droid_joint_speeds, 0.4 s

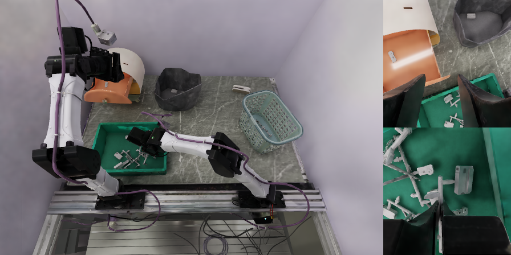R joints 70 138 117 -48 24 85, 232 198 49, 50 16 -85, -26 -91 -33, 6. L joints 7 93 110 -56 21 16, 417 302 348, 76 -28 -59, -33 -94 1, 49. Camera -125 37 852, 51 -4 -86, -1 -100 4

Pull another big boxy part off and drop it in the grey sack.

[0.00, -0.02, 0.01, -0.02, -0.01, -0.02, 1.00, 0.00, 0.00, 0.00, 0.00, 0.00, 0.00, 0.46]
